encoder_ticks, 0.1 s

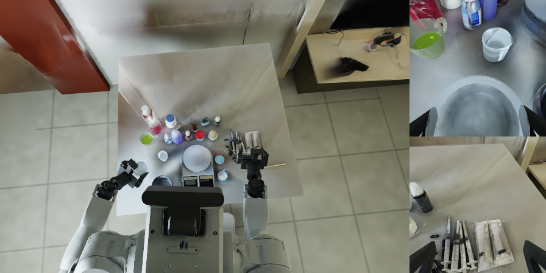R joints 32 -4 -4 125 -4 -27 1, 435 -260 149, 92 -1 -40, -1 -100 1, 89. L joints -40 33 6 -120 10 24 30, 351 260 75, 59 -49 -64, -64 -76 -1, 82. Camera 80 -46 1426, 31 0 -95, 2 -100 0
2411,2002,2005,3471,1999,1739,2060,89,1597,2427,2112,680,2158,2326,2387,82

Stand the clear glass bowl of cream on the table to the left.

2411,2002,2005,3471,1999,1739,2060,89,1600,2433,2122,722,2166,2279,2404,41
